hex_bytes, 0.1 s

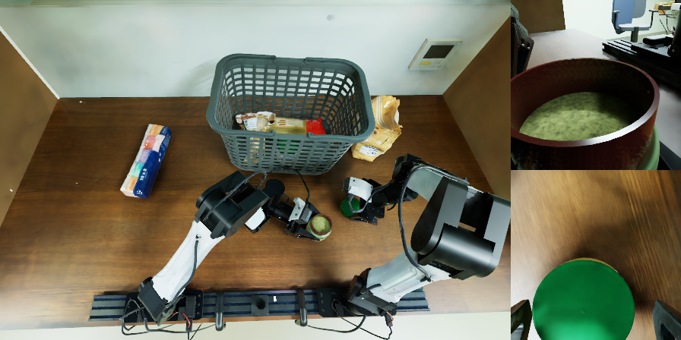R 330 777 298, -39 91 12, 28 -1 96, 86. L 208 767 218, 89 5 -46, -46 -2 -89, 63. Camera 802, 1 88 48, 100 -2 0

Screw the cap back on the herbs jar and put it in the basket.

8027FA8038008008004668008008008008008009E4
